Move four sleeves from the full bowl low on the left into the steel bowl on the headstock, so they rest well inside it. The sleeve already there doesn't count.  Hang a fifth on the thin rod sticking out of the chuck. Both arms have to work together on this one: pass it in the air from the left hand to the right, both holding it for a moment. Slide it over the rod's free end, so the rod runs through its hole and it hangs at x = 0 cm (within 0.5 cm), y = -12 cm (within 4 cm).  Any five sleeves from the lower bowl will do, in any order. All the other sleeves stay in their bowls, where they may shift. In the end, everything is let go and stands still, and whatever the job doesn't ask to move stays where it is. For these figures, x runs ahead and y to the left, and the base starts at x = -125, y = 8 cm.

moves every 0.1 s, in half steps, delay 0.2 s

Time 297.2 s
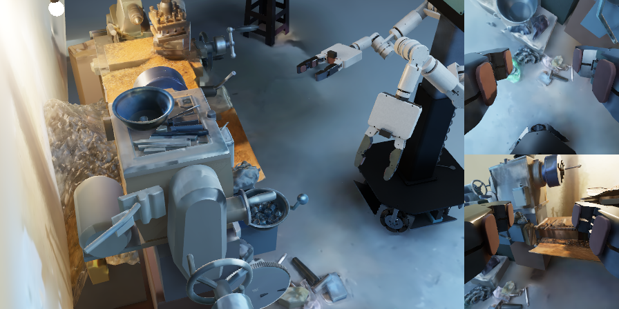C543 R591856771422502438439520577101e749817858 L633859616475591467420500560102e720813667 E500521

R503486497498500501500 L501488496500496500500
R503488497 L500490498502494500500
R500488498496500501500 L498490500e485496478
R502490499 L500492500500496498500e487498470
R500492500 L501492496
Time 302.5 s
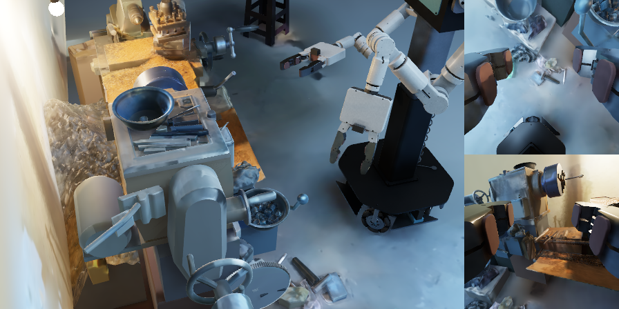C543 R570848766424497435436521574101e726816857 L609854617481593468414500550102e688809654 E500521

B519494501
B518495501
B518495502
B518495502
B519494502
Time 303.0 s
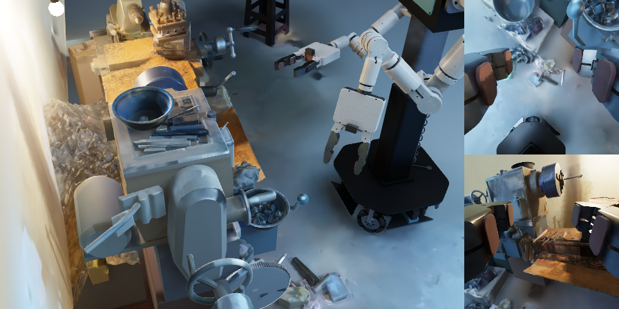C543 R564848766424497435436521574101e720816857 L604854617481593468413500550102e683809654 E500521

B519494501
B519494501
B519494501
B519494501
B518494501
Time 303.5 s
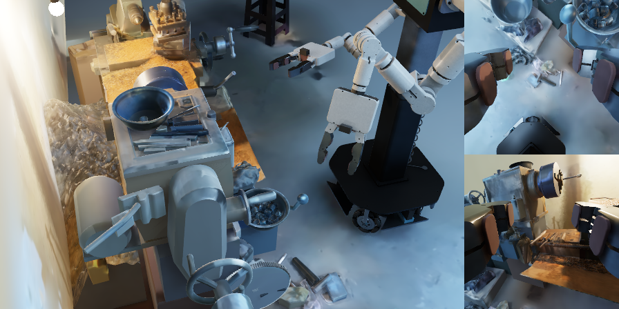C543 R558848766424497435436521574101e713816857 L597854616481593468413500550102e676809654 E500521

B518494501
B518495502
B519495502
B519495501
B519494501
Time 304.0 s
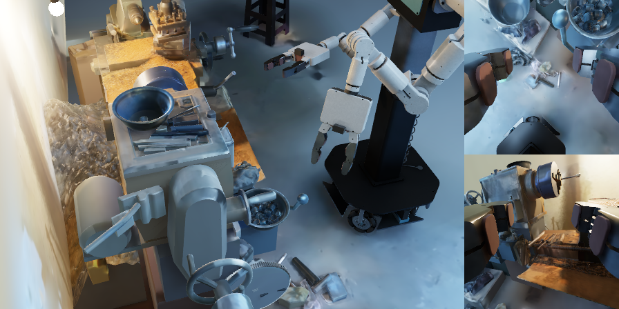C543 R552848766424497435436521574101e707816857 L592854616482593468413500550102e671809654 E500521

B519494501
B519494501
B519494502
B519495502
B518495502
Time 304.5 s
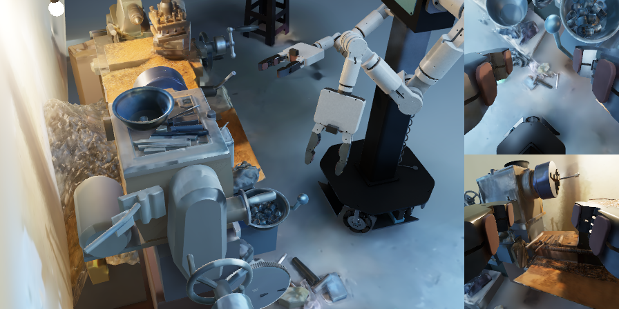C543 R546848765424497435436521573101e700816857 L586854616482593468413500550102e665809653 E500521

B518495501
B518494501
B518494501
B519494501
B519494501
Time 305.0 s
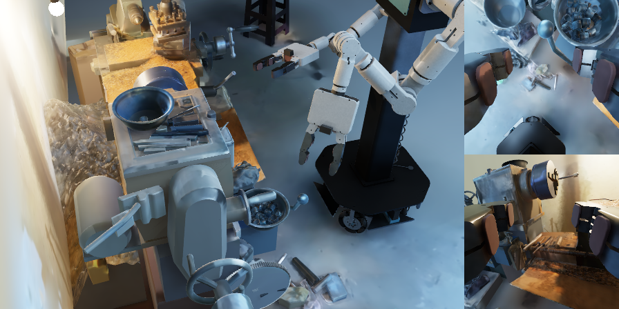C543 R540848765425497434435521573101e695816857 L581854615482593468413500549102e660809653 E500521

B519494501
B519494502
B519495502
B518495501
B518495501
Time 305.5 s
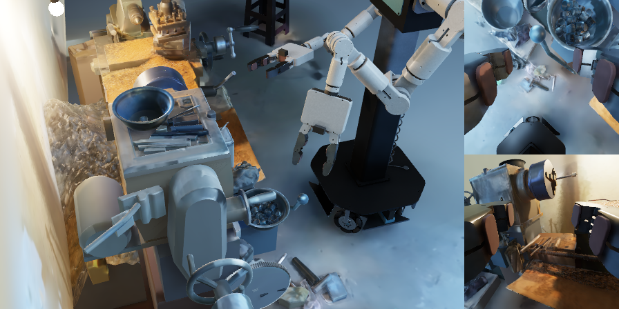C543 R534848764425497434435521573101e688816857 L575854615482593468413500549102e654809653 E500521

B518494501
B519494502
B519494502
B519494501
B519495501
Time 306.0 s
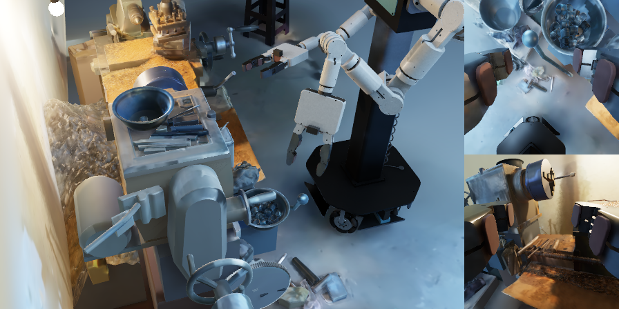C543 R527848764425497434435521573101e682816857 L569854615482593468413500549102e647809653 E500521

B519495501
B518495501
B518494502
B518494502
B518494502
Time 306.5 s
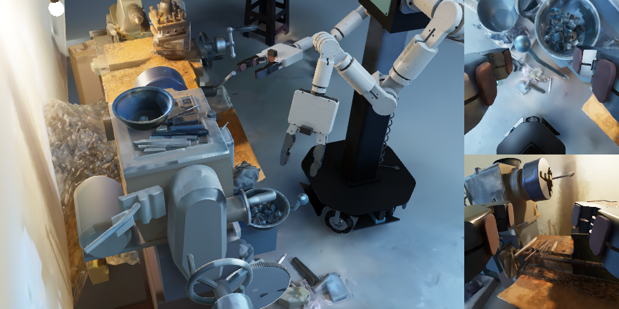C543 R521848763425497434435521573101e675816857 L563854614482593468413500549102e641809653 E500521

B519494501
B519494501
B519494501
B519495501
B519495502
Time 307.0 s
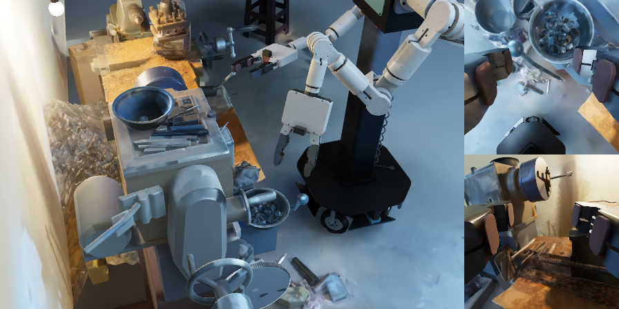C543 R515848763425497434435521573101e669816857 L557854614482593468413500549102e636809653 E500521

B519495501
B518494501
B518494501
B518494502
B519494502
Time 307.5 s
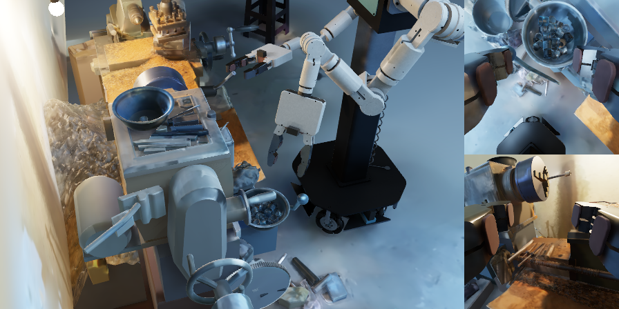C543 R509848763425497434435521573101e663816857 L551854614482593468412500548102e630809652 E500521

B519495502
B519495501
B519495501
B518494501
B518494501
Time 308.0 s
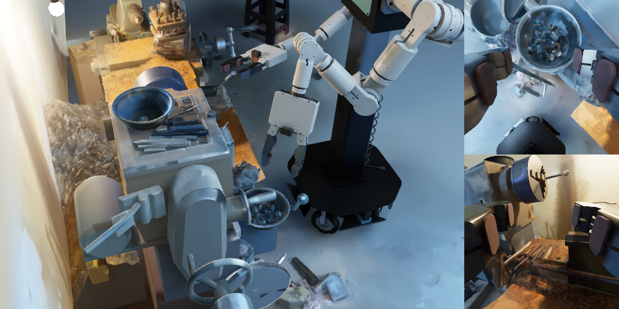C543 R503848762425497433434521572101e656816857 L546854613482593468412500548102e624809652 E500521

B518494501
B519494501
B514496501
B509497501
B505498501
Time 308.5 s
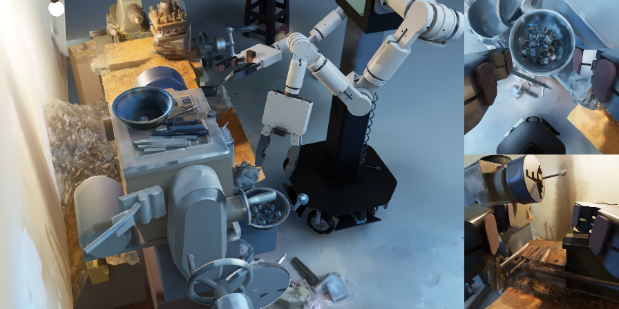C543 R498848762425497433434521572101e651816857 L541854613482593468412500548102e619809652 E500521

hold
hold
hold
hold
E500571
E500571
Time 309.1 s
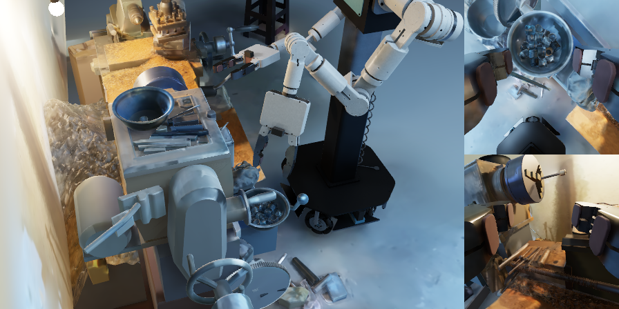C543 R496848761426497433434521572101e649816857 L539854613482593468412500548102e617809652 E500522

E500528
hold
hold
L496500499498500501500e503500497
L482504497493498502500e502498486
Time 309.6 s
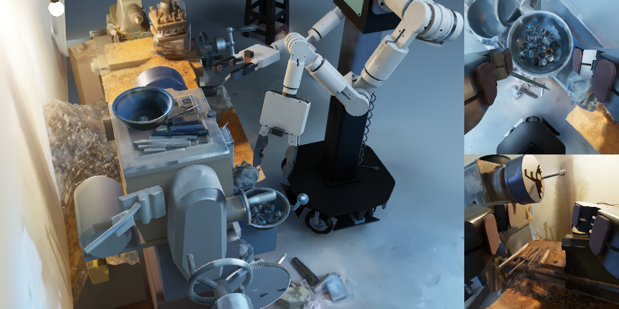C543 R496848761426497433434521572101e649816857 L539854613482593468412500548102e617808651 E500535

L466512494489496501500e498494472
L455522489485496502500e496490457
L453532482482494503500e496488449
L462546474479492502500e498484443
L473556465479490502500e496482441
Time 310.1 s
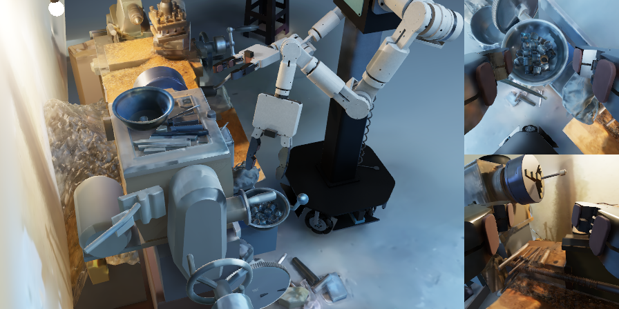C543 R496848761426497433434521572101e649816857 L531858611482589459410502544102e617807645 E500535

L486564454479490502500e498480441
L499568446479488502500e499480446
L512564439479488502500e499480452
L518554437482490503500e502482459
L520540445487492502500e503486468
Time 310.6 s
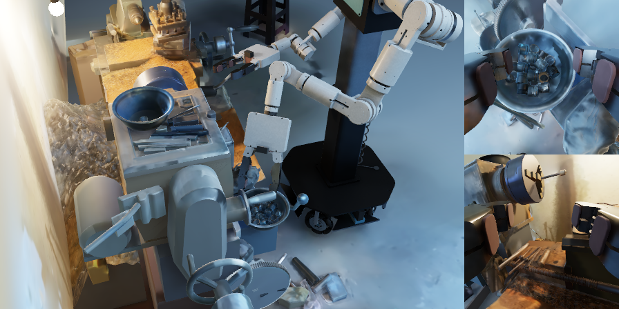C543 R496848761426497433434521572101e649816857 L526874602484580442406506533102e617803631 E500535

L514522467492496500500e501490484
L504508487e499496496
hold
hold
hold
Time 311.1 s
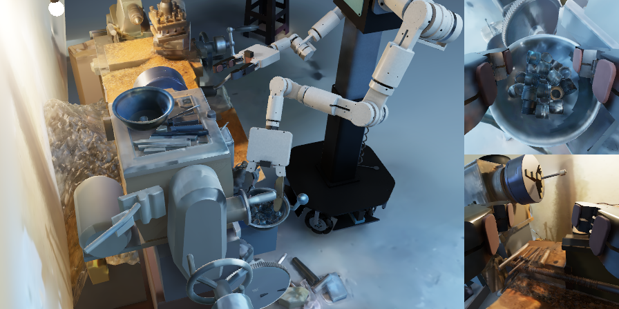C543 R496848761426497433434521572101e649816857 L530881592486574434404507528102e617801625 E500535

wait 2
L501506498500500500460
L501512496500500500460
L501512496500500500487e512520522
L501512496500500500484e515524527
L504518501
L501512498
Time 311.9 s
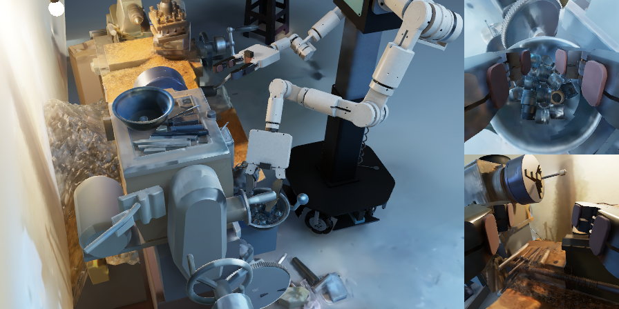C543 R496848761426497433434521572101e649816857 L529883590486574434404507528044e619803627 E500535

L501508498
L501508498e508512517
L501508498e509514519
L502508501
L502508501
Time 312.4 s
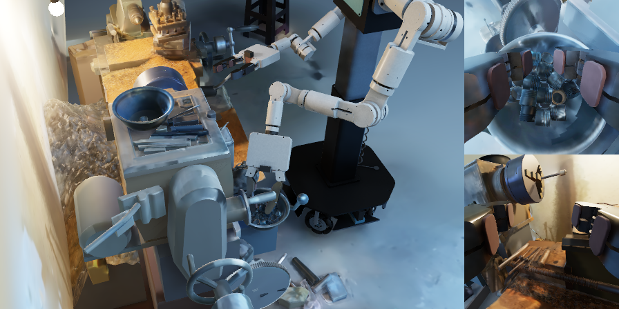C543 R496848761426497433434521572101e649816857 L529886590486574434404507528045e620805629 E500535

L501506498
L501504498
L501502498
L501504498e504506514
L501504498e504508514
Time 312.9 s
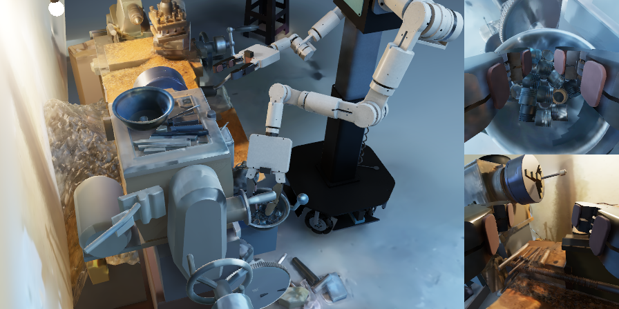C543 R496848761426497433434521572101e649816857 L529888590486574434404507528048e621806630 E500535

L502506501
L500506500
L500504500
L501504498
L501504498
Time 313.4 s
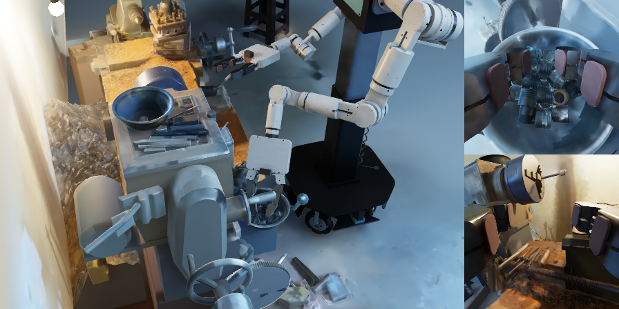C543 R496848761426497433434521572101e649816857 L529889590486574434404507528047e622807632 E500535

L500504500
L500504500
hold
hold
hold
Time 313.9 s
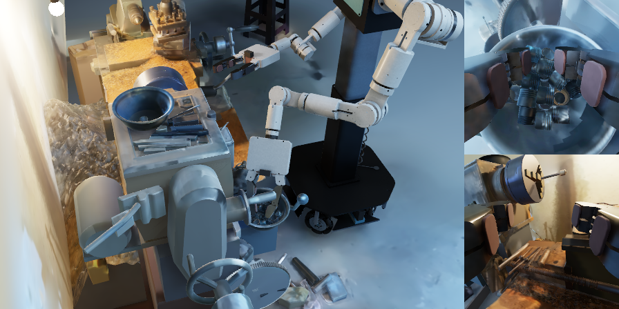C543 R496848761426497433434521572101e649816857 L529890589486574434404507528045e622807632 E500535

hold
hold
hold
hold
hold
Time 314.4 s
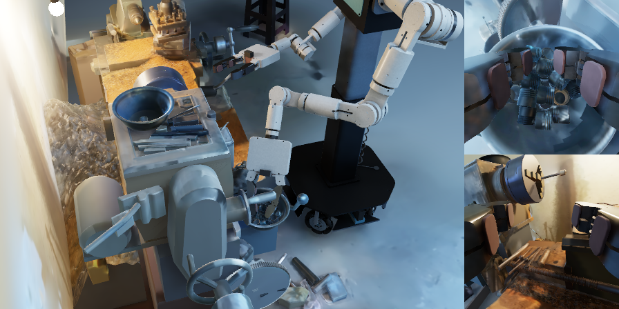C543 R496848761426497433434521572101e649816857 L529890589486574434404507528046e622807632 E500535

hold
hold
hold
hold
hold
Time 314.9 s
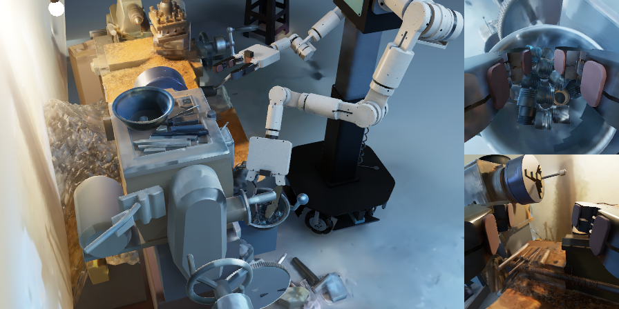C543 R496848761426497433434521572101e649816857 L529890589486574434404507528047e622807632 E500535

hold
hold
hold
hold
hold
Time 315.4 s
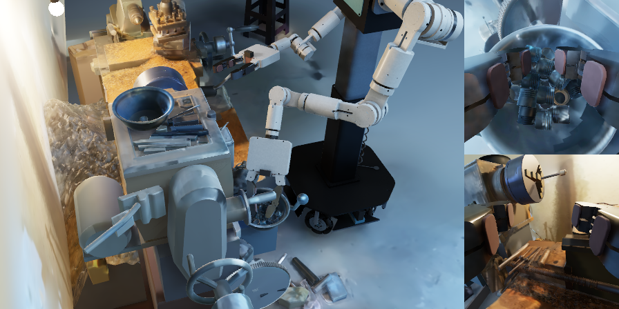C543 R496848761426497433434521572101e649816857 L529890589486574434404507528047e622807632 E500535

hold
L500500500500500500505
hold
hold
hold
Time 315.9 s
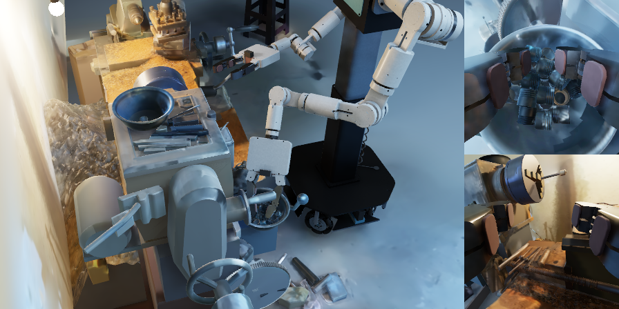C543 R496848761426497433434521572101e649816857 L529890589486574434404507528047e622807632 E500535

hold
hold
hold
hold
hold
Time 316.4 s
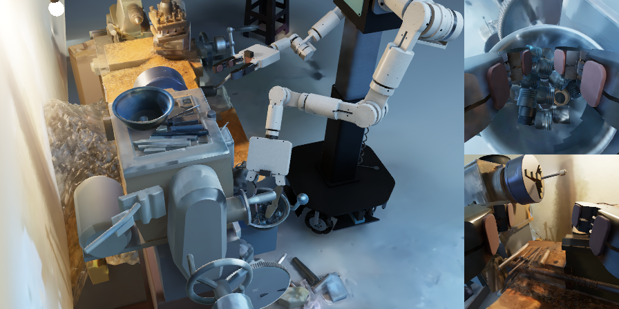C543 R496848761426497433434521572101e649816857 L529890589486574434404507528045e622807632 E500535

L498502499
L498504499
L496504499
L496506501
hold
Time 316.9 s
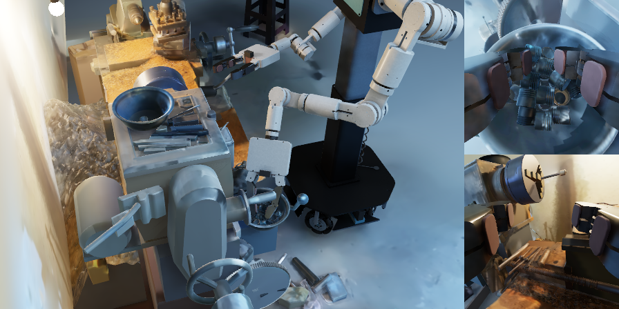C543 R496848761426497433434521572101e649816857 L529891589487574434404508528048e622807632 E500535

L500502500
L499502498
L499504498
hold
L500502500
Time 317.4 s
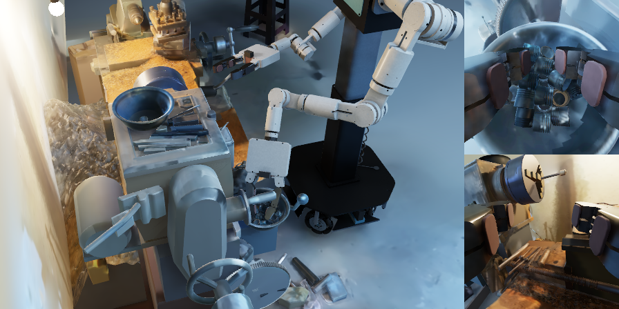C543 R496848761426497433434521572101e649816857 L529892589486574434404508528048e621807633 E500535

L498502499
L499504498
L501504498
L501504498
L499502498
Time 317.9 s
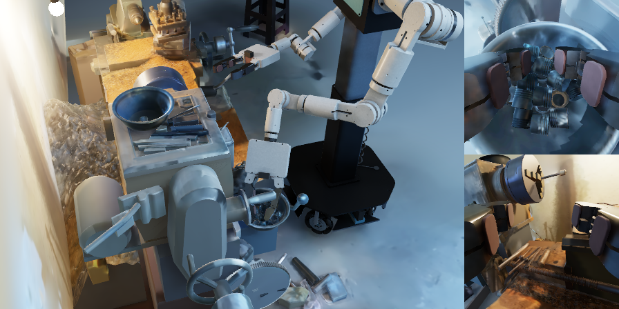C543 R496848761426497433434521572101e649816857 L528892588486574434404507528047e621807633 E500535

L501504498
hold
hold
hold
hold
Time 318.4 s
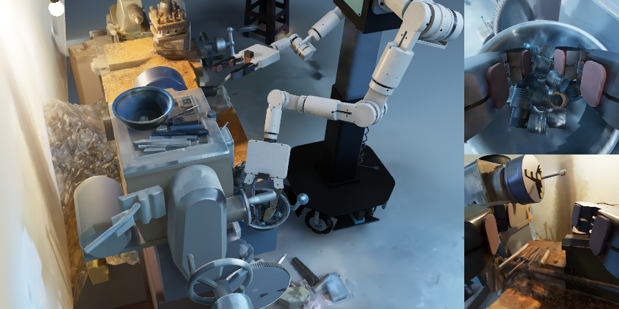C543 R496848761426497433434521572101e649816857 L528893588486574434404507528046e621807633 E500535

hold
L500500500500500500480
L500500500500500500480
L500500500500500500506
hold
L500500500500500500505
hold
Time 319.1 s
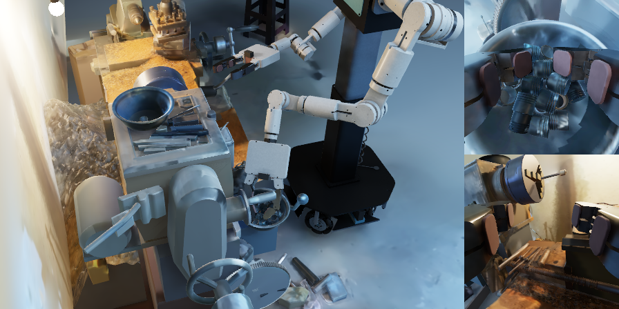C543 R496848761426497433434521572101e649816857 L528893588486574434404507528026e621807633 E500535

hold
hold
hold
hold
hold
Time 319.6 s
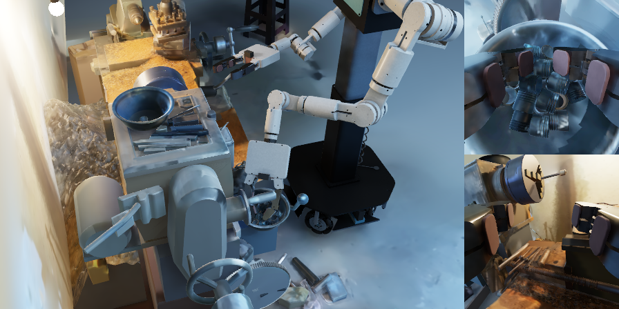C543 R496848761426497433434521572101e649816857 L528893588486574434404507528027e621807633 E500535

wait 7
L499490502
L501484502
L503478503
L503472505
L501480502
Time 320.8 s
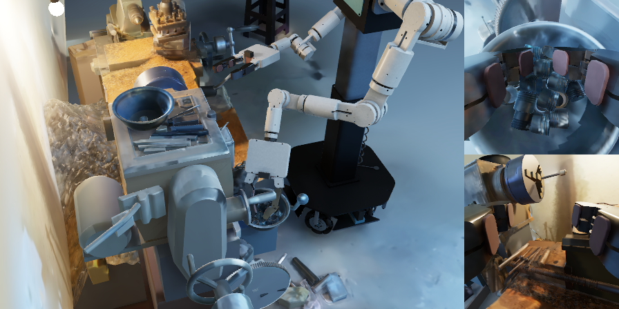C543 R496848761426497433434521572101e649816857 L528892589486574434404507528027e621807632 E500535

L499482502
L501474502
L501480504
L501480504
L503476503
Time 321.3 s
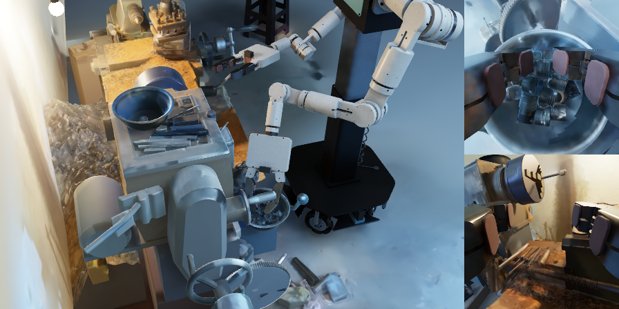C543 R496848761426497433434521572101e649816857 L529886590486574434404507528027e621807632 E500535

L501482502
L499492502
hold
hold
hold
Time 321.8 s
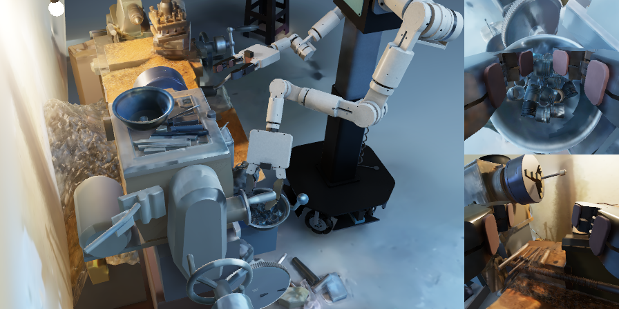C543 R496848761426497433434521572101e649816857 L530883591486574434404507528027e620806632 E500535

L487476500e489492501
L457412504503500505500e465476506
L423330507504498514500e436456511
L407262519507500519500e413432518
L414216529511504520500e399410524
L441200539514508523500e398394528
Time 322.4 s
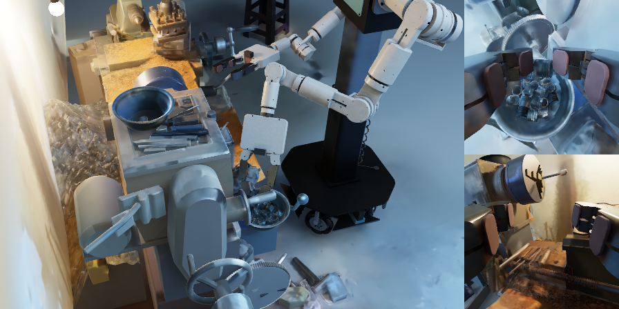C543 R496848761426497433434521572101e649816857 L518851591482575436404501528027e609796634 E500535

L469200547517512526500e405380532
L501224559518518524500e414374537
L520262560515520521500e430376538
L531310557511520518500e448388535
L533368549508518515500e467416528
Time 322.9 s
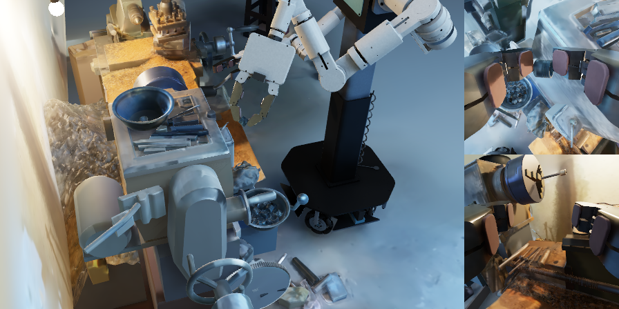C543 R496848761426497433434521572101e649816857 L513784603463578449409481537027e588772641 E500535

L520422531505512510500e482448518
L505470510503504505500e494478507
L501492502
hold
hold
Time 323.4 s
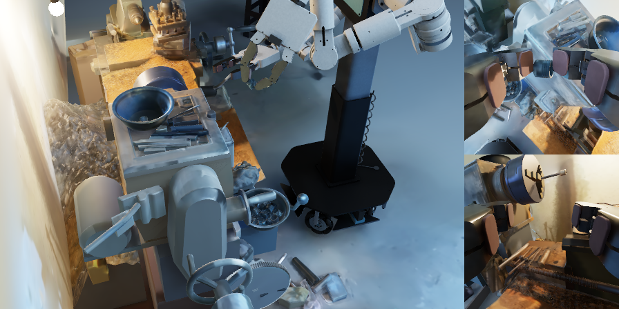C543 R496848761426497433434521572101e649816857 L519760611451577458416471545027e581756646 E500535

hold
L494498500e500498500
L478496498496504499500e501498498
L456492495492510500500e501500496
L433492495488514499500e502500494
L416494496486518498500e500498492
L399494495486522498500e501498490
L387500496484524497500e501498490
